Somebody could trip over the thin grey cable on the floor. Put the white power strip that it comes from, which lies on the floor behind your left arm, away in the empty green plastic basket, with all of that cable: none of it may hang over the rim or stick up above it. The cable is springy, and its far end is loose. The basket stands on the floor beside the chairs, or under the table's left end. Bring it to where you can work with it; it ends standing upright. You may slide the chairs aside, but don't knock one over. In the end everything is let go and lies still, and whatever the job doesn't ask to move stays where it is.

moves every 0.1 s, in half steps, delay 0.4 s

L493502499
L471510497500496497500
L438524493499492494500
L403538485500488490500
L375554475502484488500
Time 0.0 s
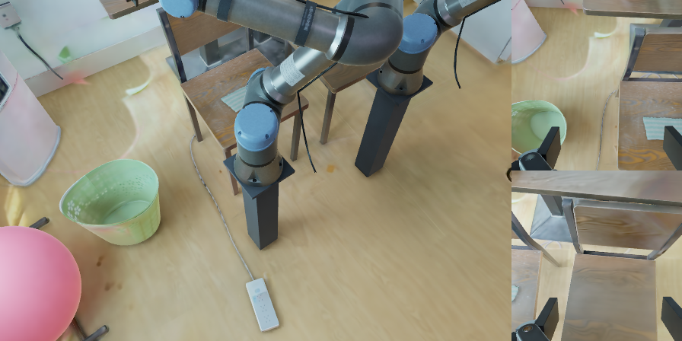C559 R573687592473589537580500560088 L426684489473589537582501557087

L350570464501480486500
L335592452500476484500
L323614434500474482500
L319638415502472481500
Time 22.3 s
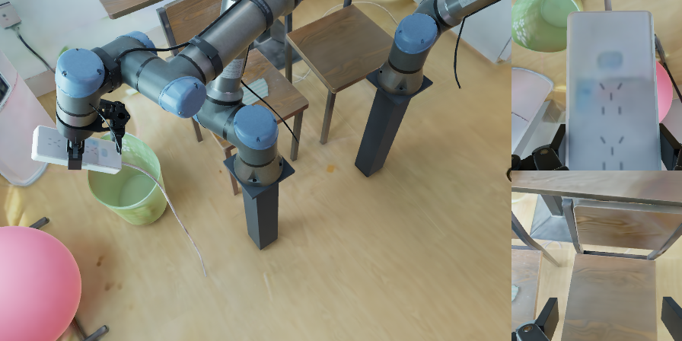C559 R573687592473589537580500560088 L387702386457590508508513401075

L441402568489524517490
L444402571487524515490
L449404574487524515490
L451406579487522515490
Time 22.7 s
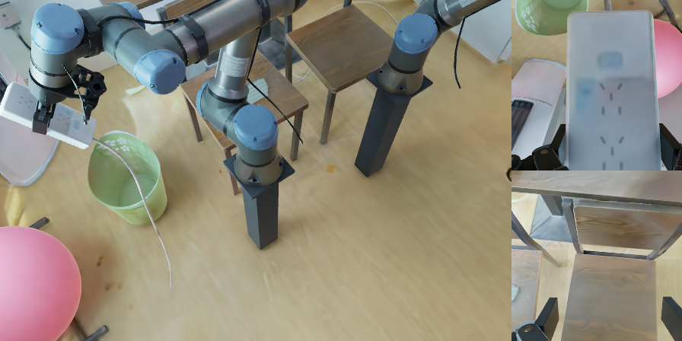C559 R573687592473589537580500560088 L375684398450586510491506401075

L455408582489522514490
L458410585489522514490
L463410589487522513490
L466414591486522514490
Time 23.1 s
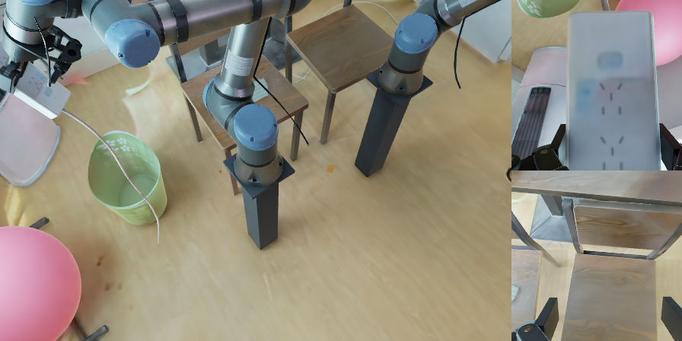C559 R573687592473589537580500560088 L365664413442581512474495404075

L472414596487522513490
L474418598489520514490
L480420603488520511490
L481424604487520513490
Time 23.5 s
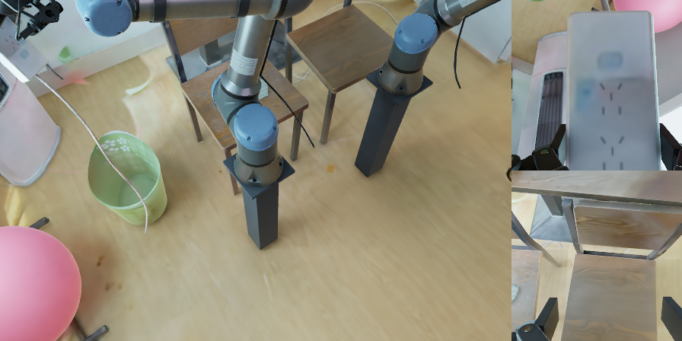C559 R573687592473589537580500560088 L358648430438577514461485409075

L486426608488520511490
L489428608490518512490
L494430611490518510490
L496432611490518510490
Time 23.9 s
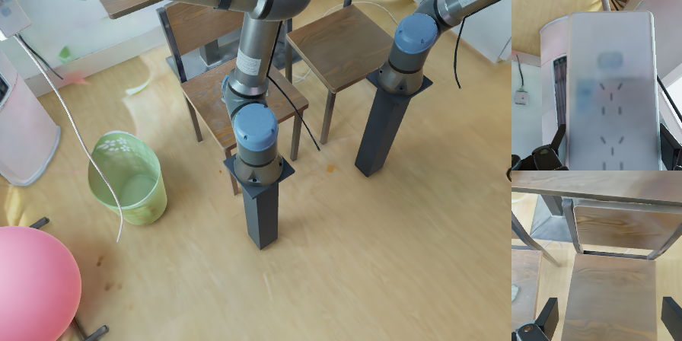C559 R573687592473589537580500560088 L354635446434574516452476415075

L498436610490516510490
L497438604490516510490
L497448588491514508490
L498454574492512506490
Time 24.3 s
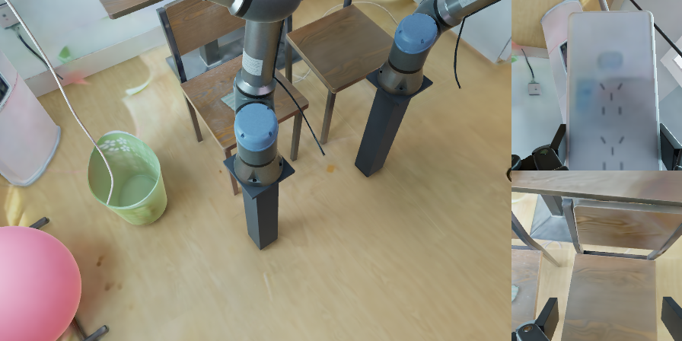C559 R573687592473589537580500560088 L352621469431570520444466424075

L498468553495508506490
L500474541496506505490
L499488520
L501492508
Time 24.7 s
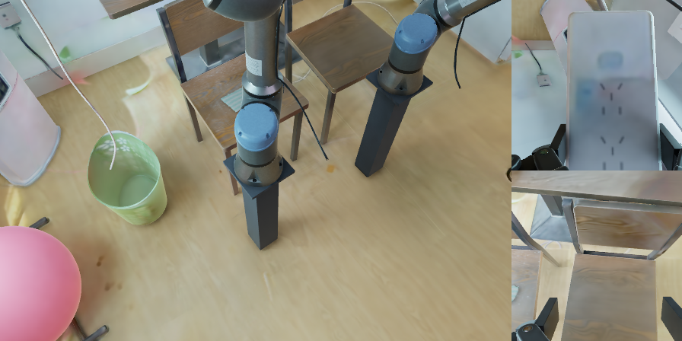C559 R573687592473589537580500560088 L352613484430568522440460431075

hold
hold
hold
L496508499
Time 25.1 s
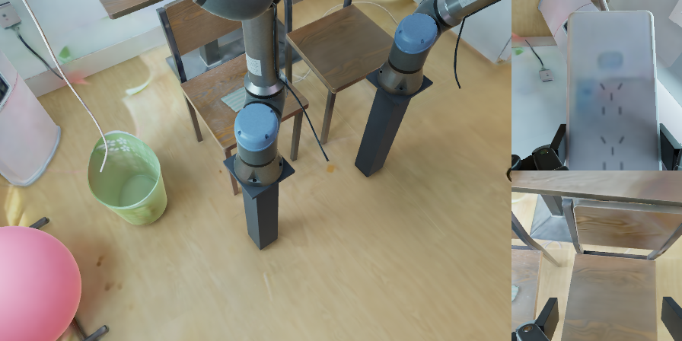C559 R573687592473589537580500560088 L352610489429567522439458433075

L484538500500504497490
L466582500500508490490
L454624499501512486490
L449660496502512481490
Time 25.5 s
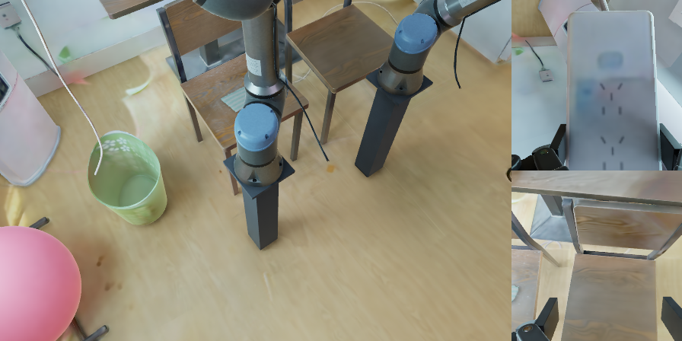C559 R573687592473589537580500560088 L352610489429567522439458433075

L452694492505514478490
L462712487509516476490
L476728482512518476490
L495728481513518477490
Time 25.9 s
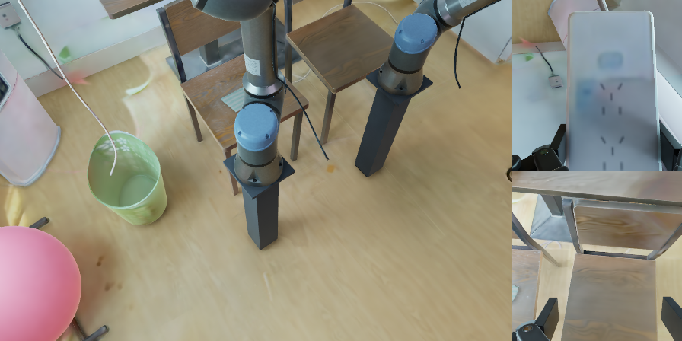C559 R573687592473589537580500560088 L344631489436572527432463437075

L515724479517516480490
L532710480518514481490
L544690482518512484490
L551662485516510487490
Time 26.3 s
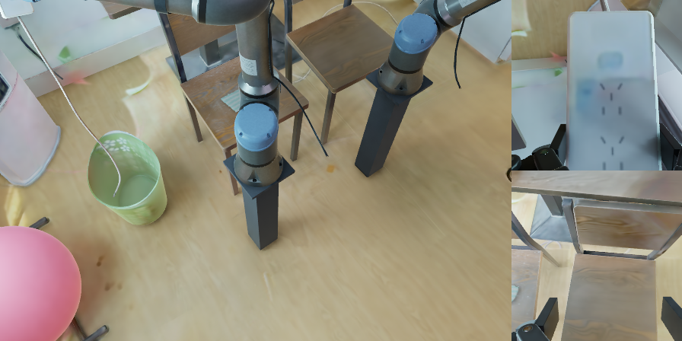C559 R573687592473589537580500560088 L339672486452579538421479443075

L551630488516508490490
L544594494512506492490
L528554497508504496490
L513522500
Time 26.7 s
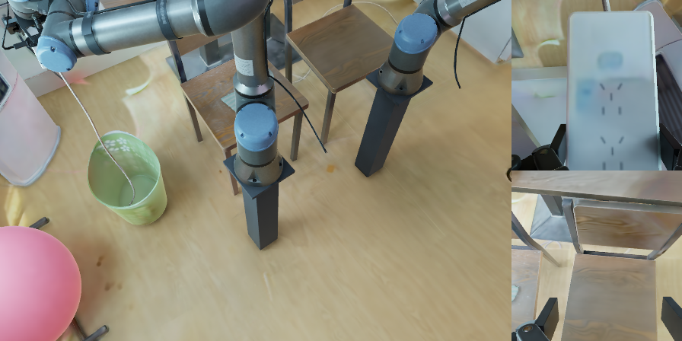C559 R573687592473589537580500560088 L346708483464579550415494448075

L504506498
hold
hold
hold
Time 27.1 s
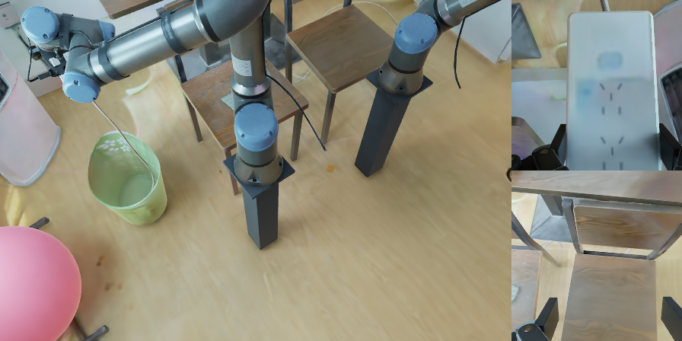C559 R573687592473589537580500560088 L352721482468577556413500451075

L500500500500498500490
L498506499500496497490
L495512496499492492490
L494522495497488487490
L491526492497482485490
L489534491496478483490
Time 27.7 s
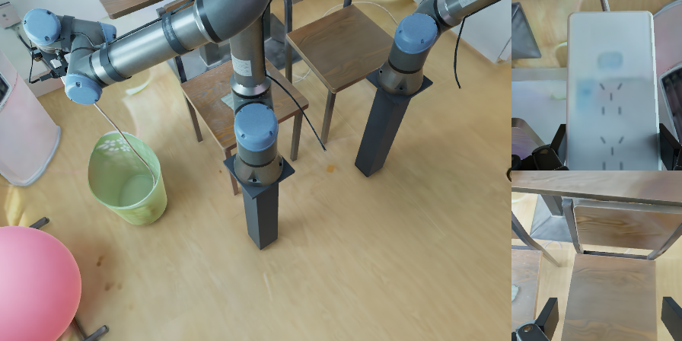C559 R573687592473589537580500560088 L352721482468577556414500450075

L486538489495474481490
L485544487494470479490
L482546485494466476490
L482550485492462475490
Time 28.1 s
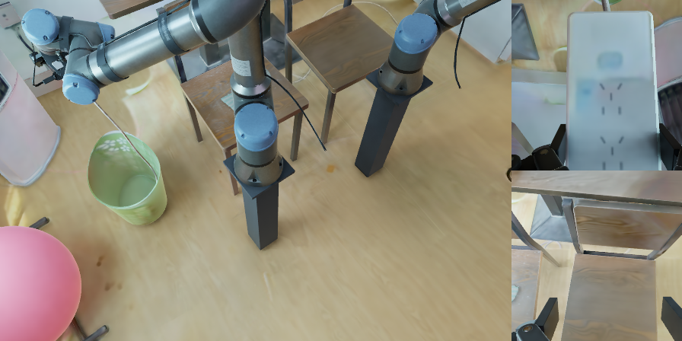C559 R573687592473589537580500560088 L351726480469580551420507441075

L481554482492460475490
L483558480491456477490
L481558476489454478490
L481560476488450480490
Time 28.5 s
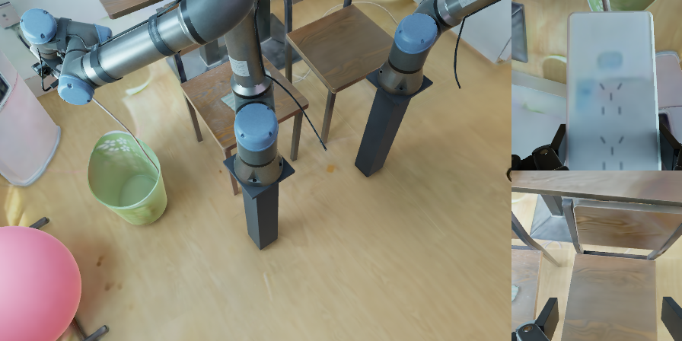C559 R573687592473589537580500560088 L348734477472587541435515425075

L481560476488448480490
L482560478487446481490
L482558475486446483490
L483558473485444487490
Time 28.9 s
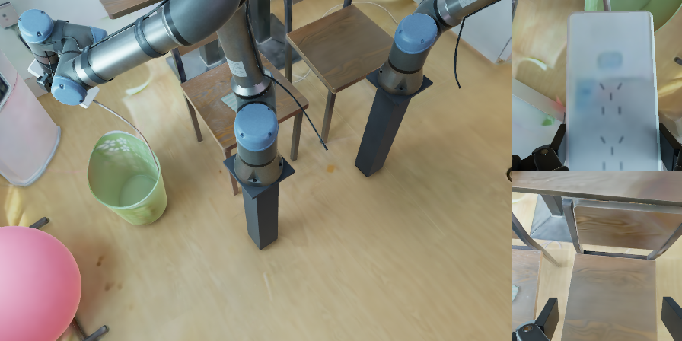C559 R573687592473589537580500560088 L344747473475593526467517407075

L482556475484444492490
L484554476484442494490
L484550476483444496490
L484548476483444499490
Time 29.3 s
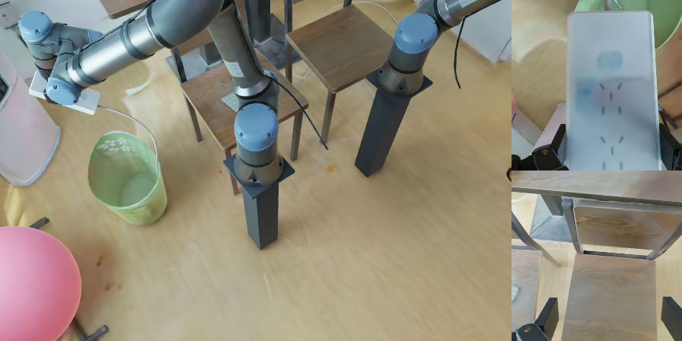C559 R573687592473589537580500560088 L341757468479597508503509400075

L484544479483446502490
L485542480482446506490
L485538480482448509490
L487536481484452510490
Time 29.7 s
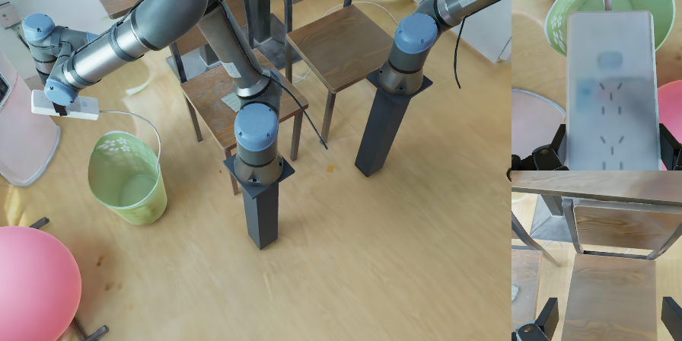C559 R573687592473589537580500560088 L338767463481598490539498408075

L487532484485456511490
L487528487486458514490
L489526488486460514490
L489522488487464515490
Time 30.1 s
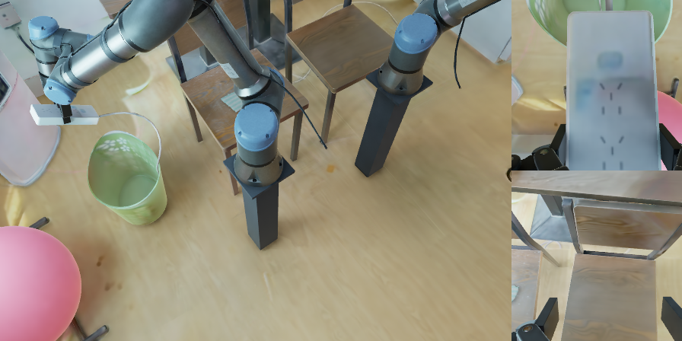C559 R573687592473589537580500560088 L336773460482595475564493423075

L489520491489468514490
L491516492489472514490
L493514496490476512490
L495512496493480512490
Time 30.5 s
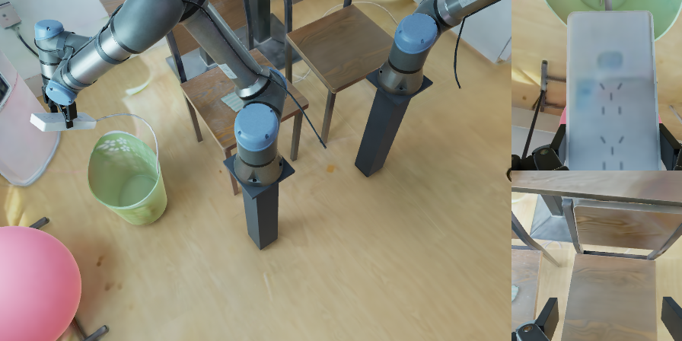C559 R573687592473589537580500560088 L334778457481591462582493443075

L494510498494484511490
L497508497496490507490
L497506500496494505490
hold
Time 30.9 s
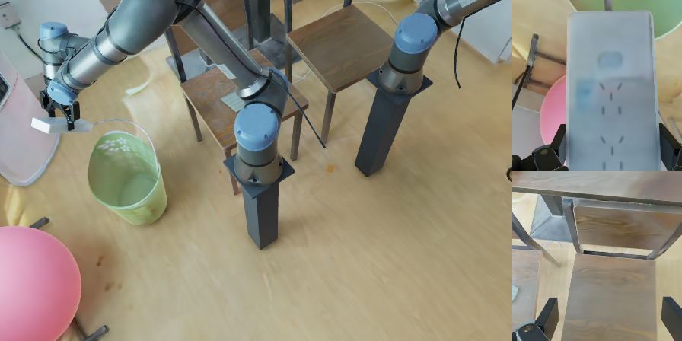C559 R573687592473589537580500560088 L333780456481587454590497458075

hold
hold
hold
hold
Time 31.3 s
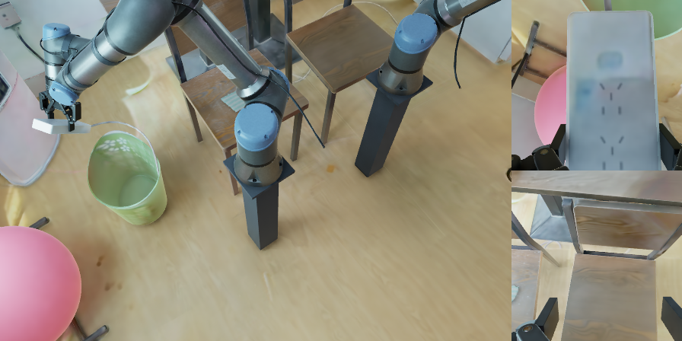C559 R573687592473589537580500560088 L332781456480585451593500462075

L501502498
L504508498503494500490
L508518496507488501490
L512530495509480502490
L515538491510474503490
L520548491513468503490
L526556490516462503490
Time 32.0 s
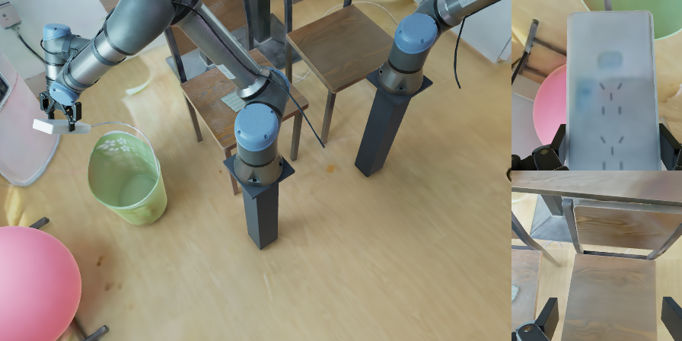C559 R573687592473589537580500560088 L333783456482586452594502467075

L529560490516456503490
L535564490516452503490
L537568489517446501490
L540570492517442501490
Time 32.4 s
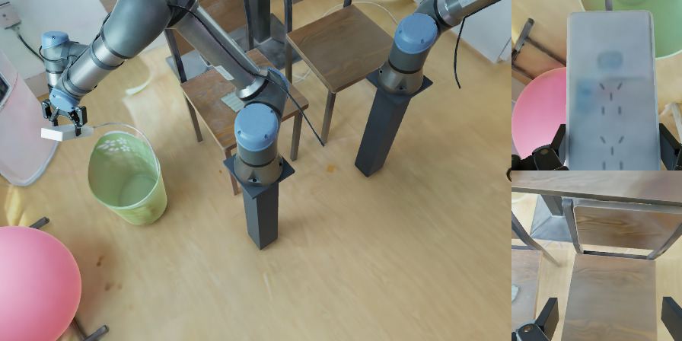C559 R573687592473589537580500560088 L336790455488589456599505484075

L543570492516438500490
L546568494514436501490
L551568495513432497490
L551566498511430496490
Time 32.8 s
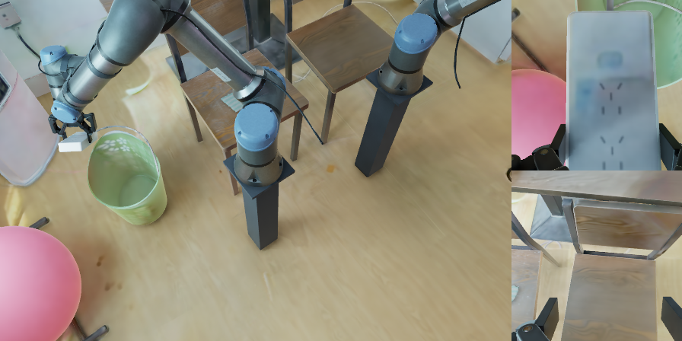C559 R573687592473589537580500560088 L343804453502594465597507523075

L552564499509428495490
L550560502508428494490
L551558504506428492490
L550552505503430490490
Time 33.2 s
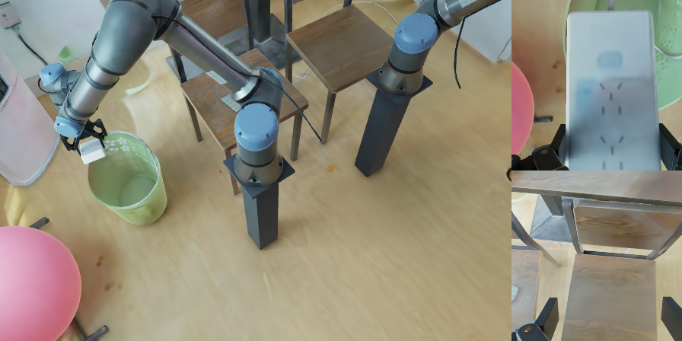C559 R573687592473589537580500560088 L351814452515596475582503558075

L550548505502432488490
L548542508500434487490
L545538509500436487490
L540534508499440486490
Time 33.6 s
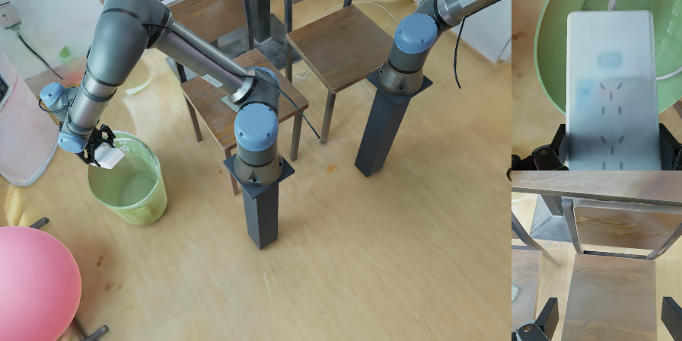C559 R573687592473589537580500560088 L361826453529595490542497590075

L538530508497446485490
L534526510496452486490
L529520509497458487490
L525518508497464487490
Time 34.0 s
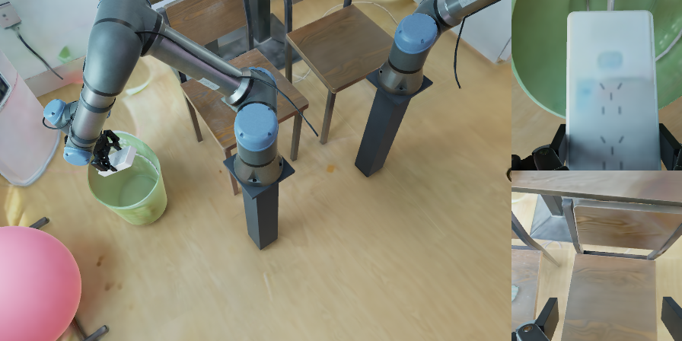C559 R573687592473589537580500560088 L368832455537593501508495600075

L521514507498470490490
L516510506498478493490
L509504502498486496490
L504502501500494497490
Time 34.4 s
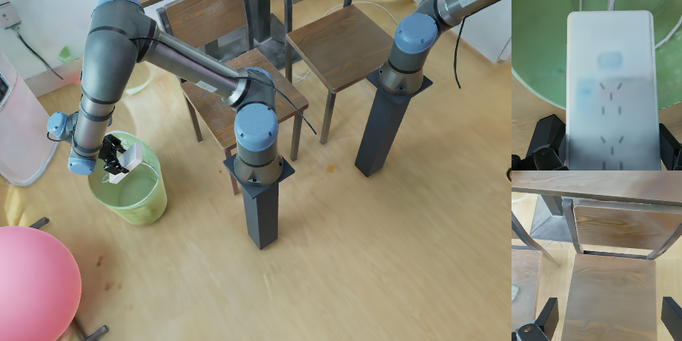C559 R573687592473589537580500560088 L373836456544589511477499597075

hold
hold
hold
hold
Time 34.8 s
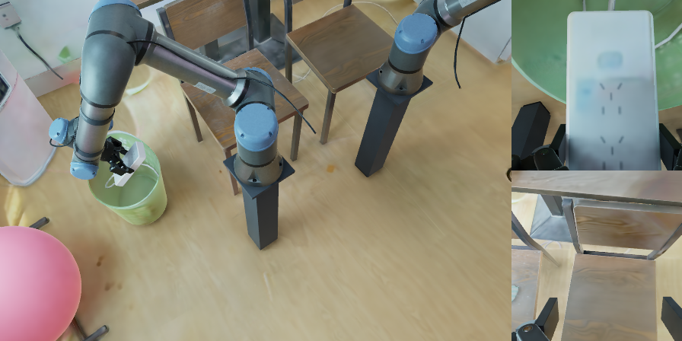C559 R573687592473589537580500560088 L375837457545588514470501595075

L499506502500498500490
L497512503497496500490
L495520509494492501490
L494524511492490501490
L493530512490490500490
L494530511490490500490
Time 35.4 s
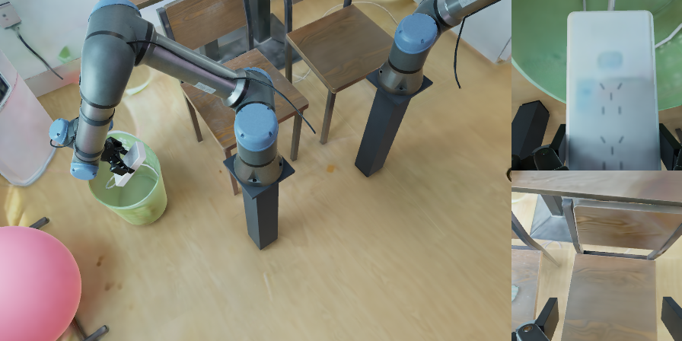C559 R573687592473589537580500560088 L375838457545588514468501595075

L493530512492490501490
L495528512492488501490
L493528512490488502490
L494530511489488501490
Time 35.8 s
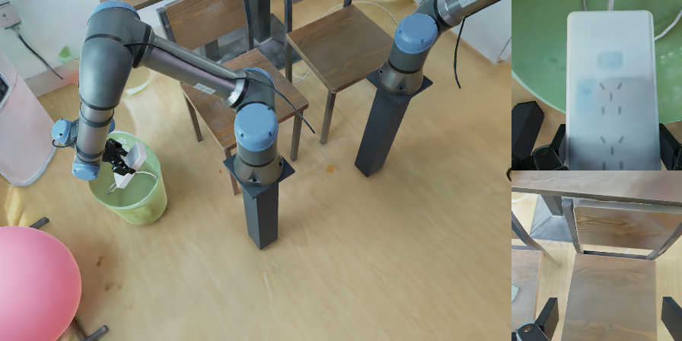C559 R573687592473589537580500560088 L373843459544589512462506592075

L492530509492488501490
L495530509492488501490
L495530509492488501490
L494528511492488501490
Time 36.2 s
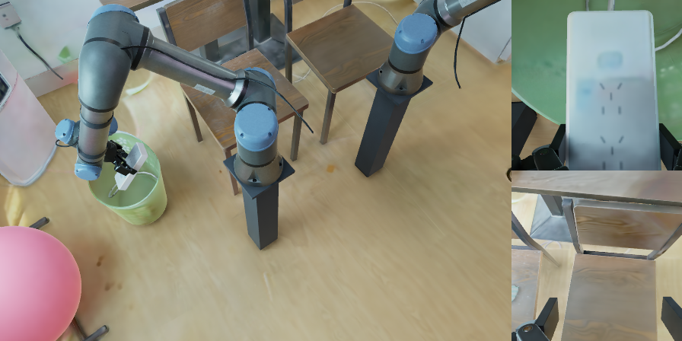C559 R573687592473589537580500560088 L372848461542590510455511589075

L494530508492488501490
L494530508492488501490
L495532506490488500490
L494530508490486500490
